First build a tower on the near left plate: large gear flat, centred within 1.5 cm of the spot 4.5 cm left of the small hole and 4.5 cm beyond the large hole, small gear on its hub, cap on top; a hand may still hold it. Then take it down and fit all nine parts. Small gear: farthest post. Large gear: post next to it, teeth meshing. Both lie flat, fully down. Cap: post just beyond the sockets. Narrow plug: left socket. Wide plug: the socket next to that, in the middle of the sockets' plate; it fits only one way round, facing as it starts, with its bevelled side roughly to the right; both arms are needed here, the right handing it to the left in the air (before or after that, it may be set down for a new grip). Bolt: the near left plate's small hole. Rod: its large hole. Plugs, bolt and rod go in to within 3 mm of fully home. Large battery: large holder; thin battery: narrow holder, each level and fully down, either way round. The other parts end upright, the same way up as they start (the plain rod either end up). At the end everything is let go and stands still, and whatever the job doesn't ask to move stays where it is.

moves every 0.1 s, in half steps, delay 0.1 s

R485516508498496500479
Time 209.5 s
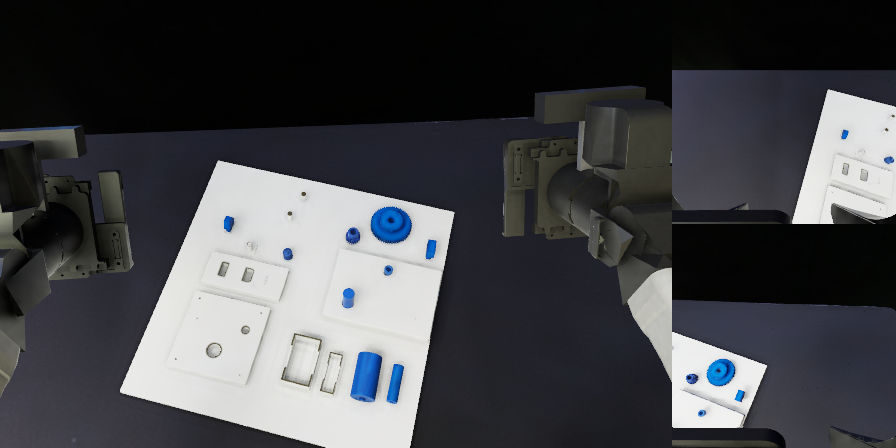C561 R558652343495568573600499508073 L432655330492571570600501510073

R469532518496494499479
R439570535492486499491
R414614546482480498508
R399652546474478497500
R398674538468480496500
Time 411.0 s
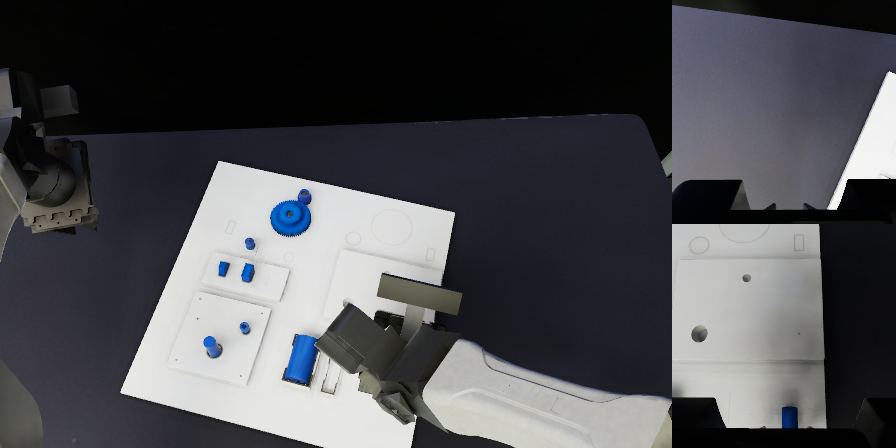C561 R520702307512586550597502475035 L419676346492591540598499522024

R501504496
hold
hold
hold
R500502500500500500465
R500502500500500500465
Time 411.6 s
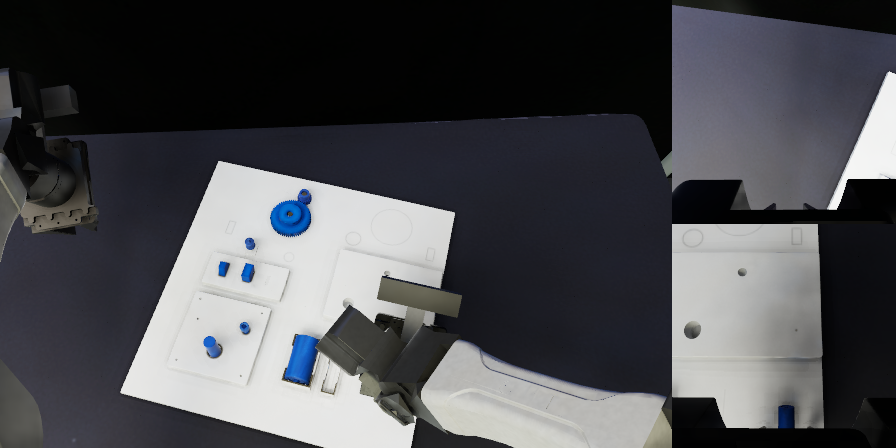C561 R521703306512586549597500475027 L419676346492591540598499522024

R500500500500500500481
R500500500500500500489
R500500500500500500489
R500500500500500500489
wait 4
R489486509503500504490
R480472516507500509490
R478448515507500509490
R476426515507500509490
R433414522509500511490
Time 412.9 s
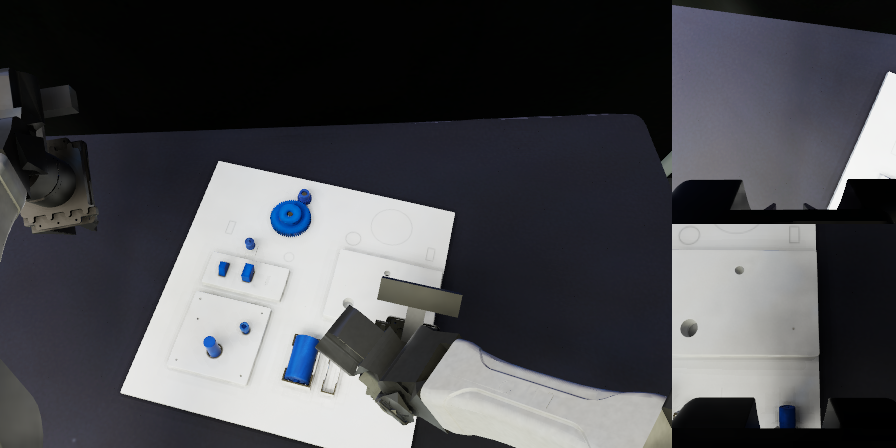C561 R522702305514587548597498475012 L419676346492591540598499522024

R389414530509500511490
R367450530507500509490
R372490522505502505490
R420516514504504502490
R454522512506506503490
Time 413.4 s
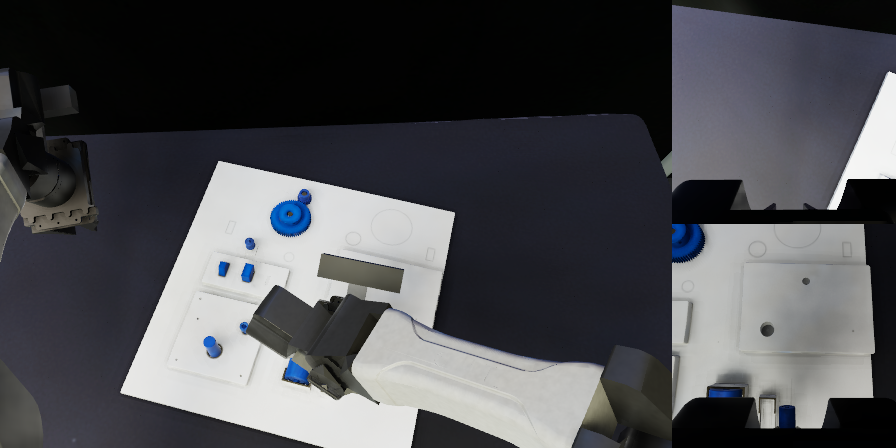C561 R504696308512587547597499477012 L419676346492591540598499522024

R474504515509506505490
R478492513509502505490
R484486512508502503490
R487486510508500503490
R487486510508500503490
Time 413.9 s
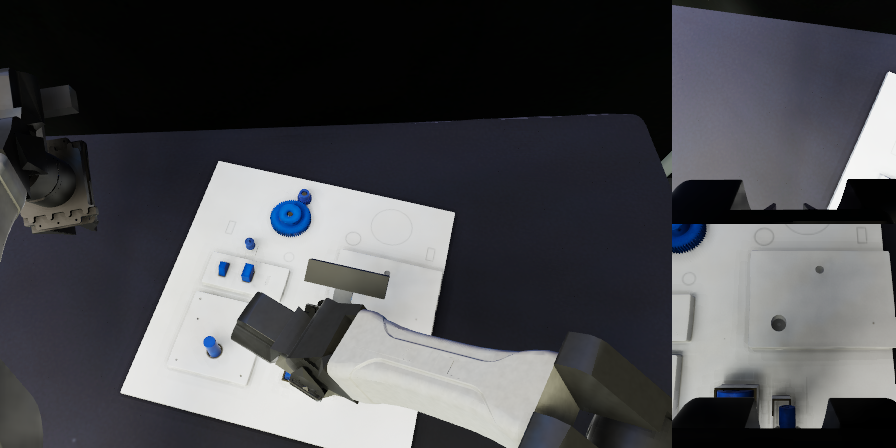C561 R501699308513588547597499475012 L419676346492591540598499522024

R487486510508500503490
R487486510508500503490
R487488508506500503490
R489490507
R493494505
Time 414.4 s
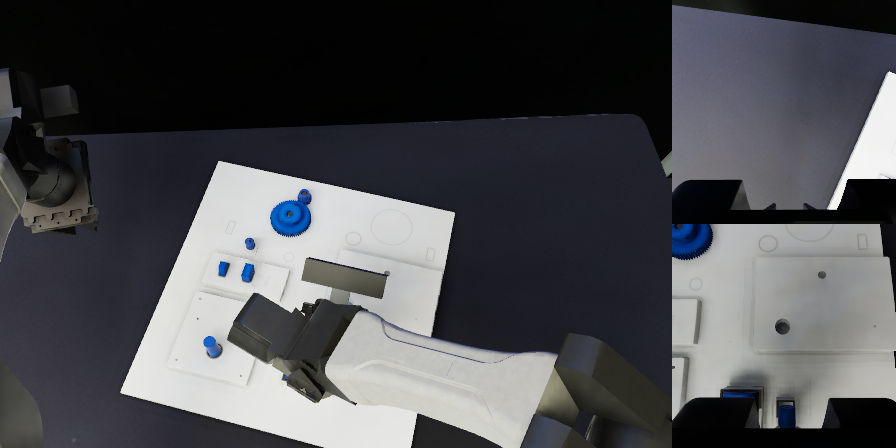C561 R500698309512586549597500475012 L419676346492591540598499522024

hold
hold
hold
R500506498
R501512496
R502512496
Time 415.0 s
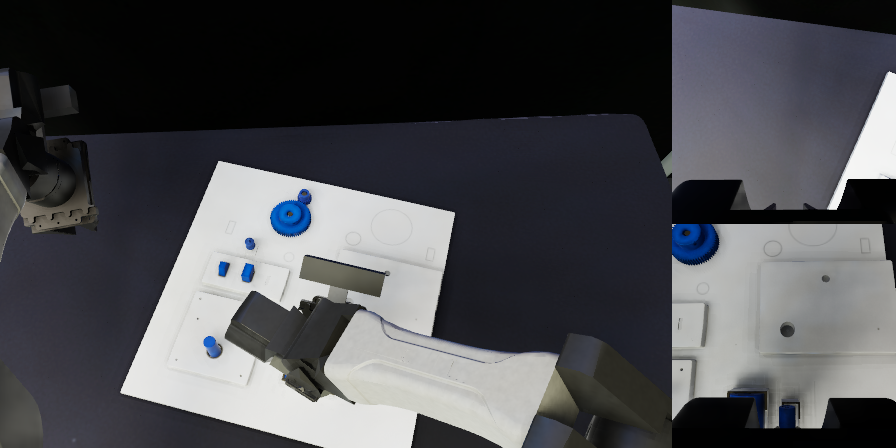C561 R499697310512586550597502475012 L419676346492591540598499522024

R507514493
R509512493
R511512493
R511510493
R511510493
R511510493
R511510493
R511510493
R509510493
R505506495
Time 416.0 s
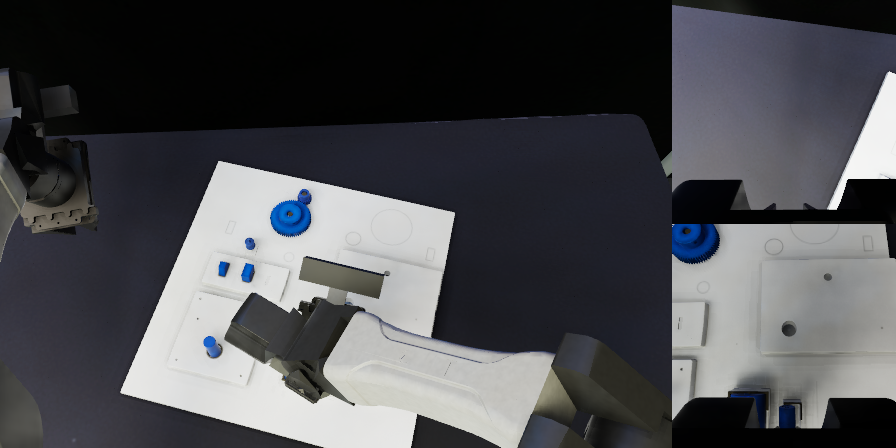C561 R499698310511586550597502475012 L419676346492591540598499522024

R502502498
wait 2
R502508498498500498490
R506516499497500494490
R504516499497500494490
R504508501
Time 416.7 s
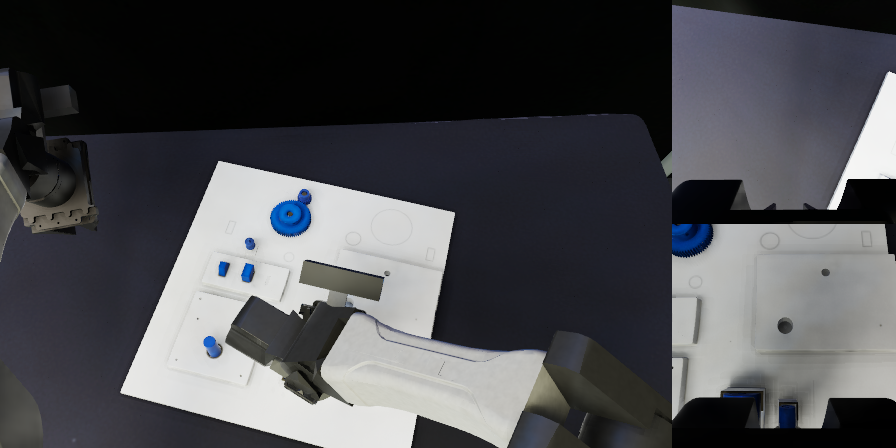C561 R500700309513586549597499475012 L419676346492591540598499522024

R500500500
hold
hold
R500500502502500502490
R500502502
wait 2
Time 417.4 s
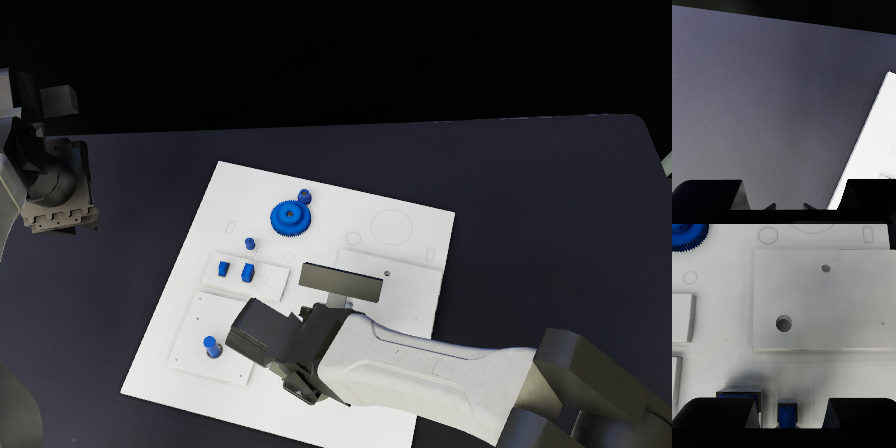C561 R500701309514586549597499475012 L419676346492591540598499522024

hold
hold
R500498500502500500514
R500498500500500500514
R502474500500500500513
R494452499
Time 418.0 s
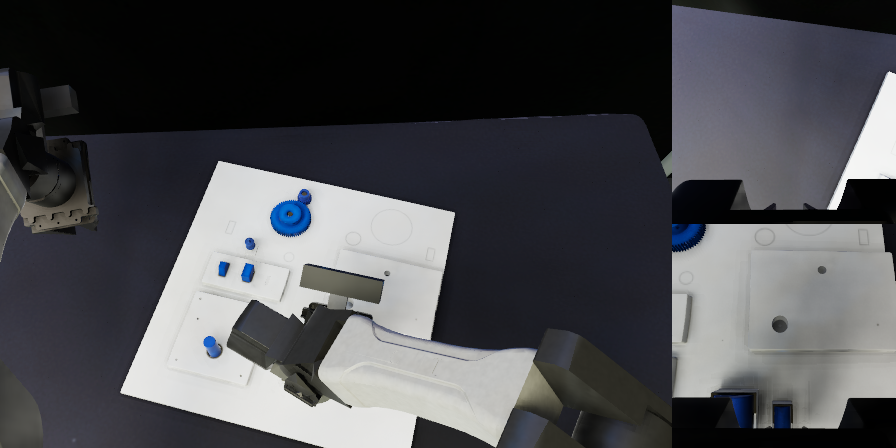C561 R501701309515586549597497475026 L419676346492591540598499522024

R517416492
R534384486503500508500
R549380482504500513500
R553394482506498515500
R548426484503498510500
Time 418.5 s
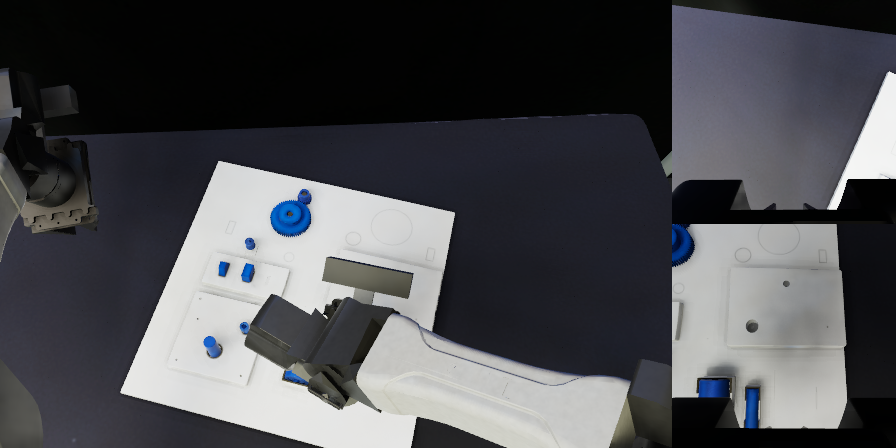C561 R509687304516586549597496475026 L419676346492591540598499522024

R546454488
R527478493
R515488496
R508492499
R506492499
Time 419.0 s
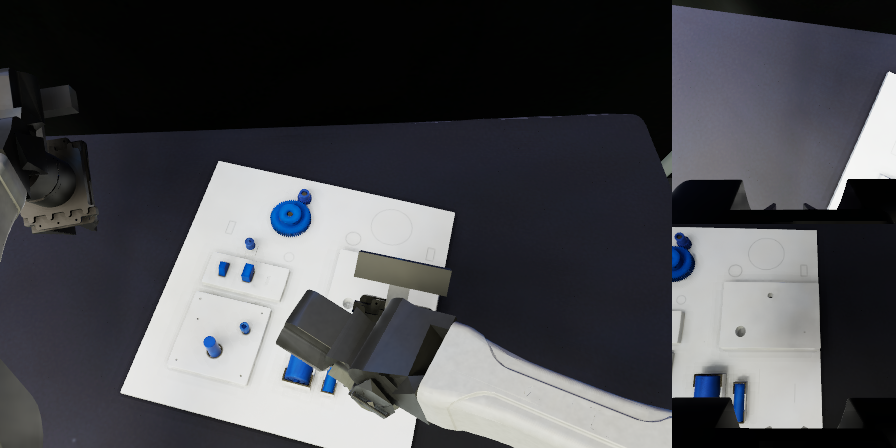C561 R515680302514585550597498475026 L419676346492591540598499522024

R506490499
R506490499
R502490498
R500494500
hold
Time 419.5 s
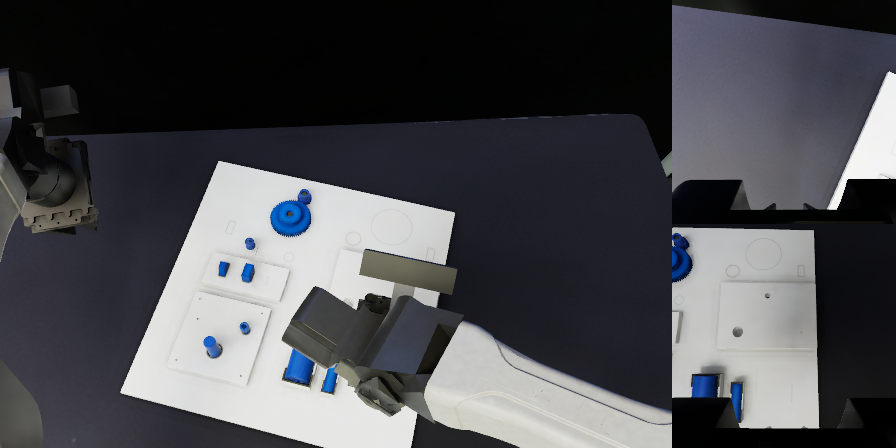C561 R516679302514586549597499475026 L419676346492591540598499522024

hold
R498496500
R498496502
R498496502
hold
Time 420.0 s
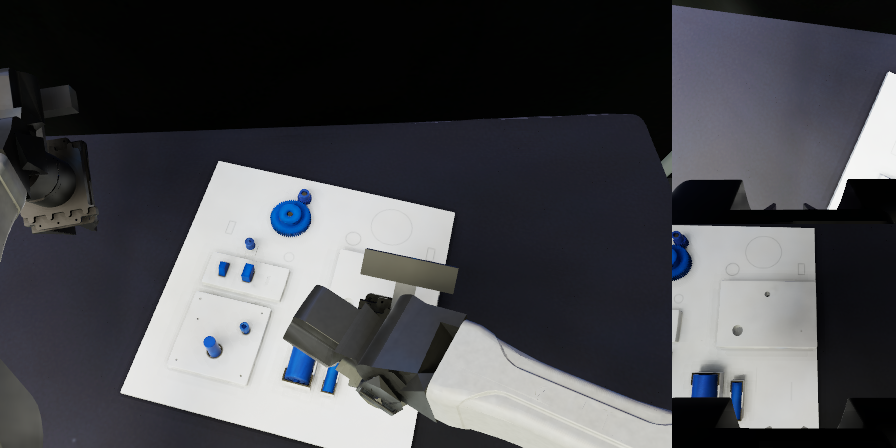C561 R516679302513586549597499475026 L419676346492591540598499522024

hold
hold
hold
hold
R498498502
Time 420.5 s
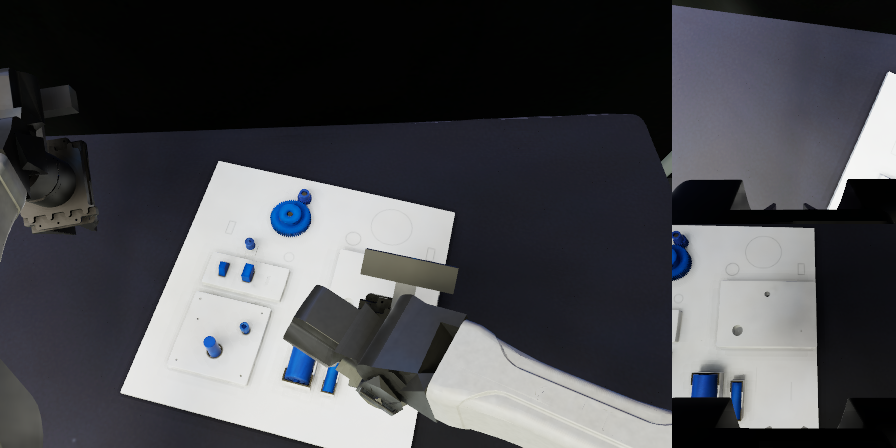C561 R516679302513586549597499475026 L419676346492591540598499522024

hold
hold
hold
hold
hold
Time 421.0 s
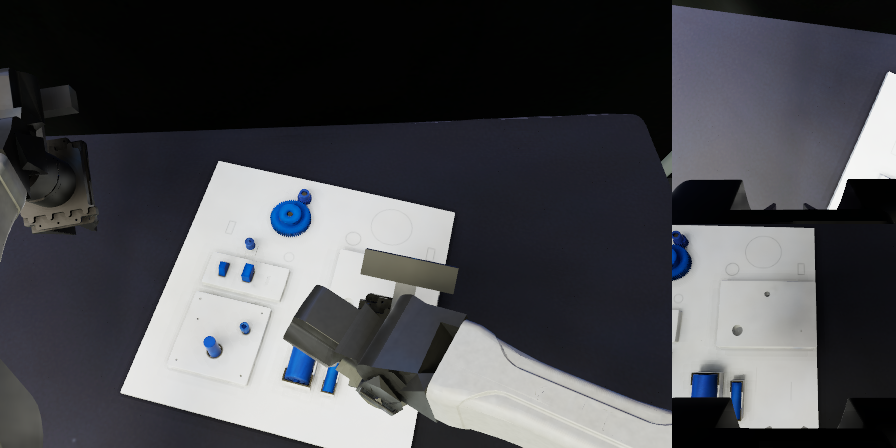C561 R516679302513586549597499475026 L419676346492591540598499522024

done
